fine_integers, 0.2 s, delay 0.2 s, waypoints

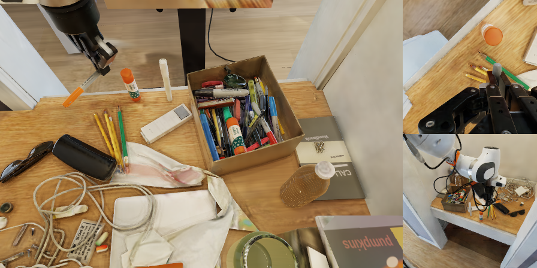R 572 -165 159, -2 -1 -100, 61 79 -2, 9. Camera 928 43 553, -45 0 -89, -1 100 0
57199,-16537,15860,-10076,-29646,294,935

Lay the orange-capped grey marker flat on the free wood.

56836,-19873,12748,-13128,-28683,539,0
